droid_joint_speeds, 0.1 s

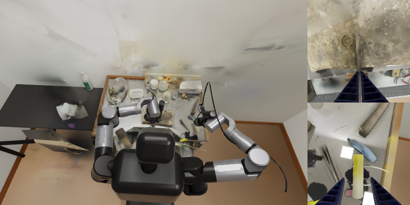R joints -58 -108 54 -124 -89 51 -61, 384 -340 107, 46 10 -88, 23 -97 1, 45. L joints -93 32 -70 -85 84 88 20, 385 -6 43, 10 -1 -99, -9 -100 0, 6. Camera -116 -13 1169, 52 1 -86, 5 -100 2

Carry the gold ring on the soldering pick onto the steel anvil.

[0.00, 0.00, 0.00, 0.00, 0.00, 0.00, 0.00, 0.55, 0.06, 0.19, 0.01, -0.16, 0.01, -0.01, 0.04, 1.00]
